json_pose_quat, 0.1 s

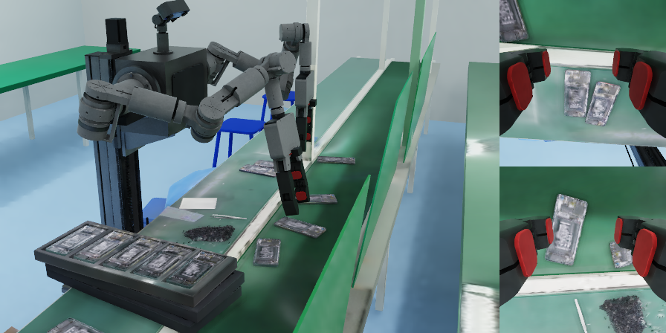R 511 -100 90, 26 -8 -96, -3 -100 7, 106. L 387 442 120, 2 1 -100, 3 -100 -1, 106. Camera 943 -1739 836, -32 88 -34, 94 34 0
{"right": {"position": [0.511, -0.100, 0.090], "rotation": [0.039, 0.990, -0.009, 0.132], "gripper": 0.106}, "left": {"position": [0.387, 0.442, 0.120], "rotation": [0.006, -1.000, -0.015, -0.008], "gripper": 0.106}}

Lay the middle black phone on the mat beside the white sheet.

{"right": {"position": [0.529, -0.072, 0.070], "rotation": [0.022, 0.979, -0.127, 0.159]}, "left": {"position": [0.388, 0.442, 0.121]}}
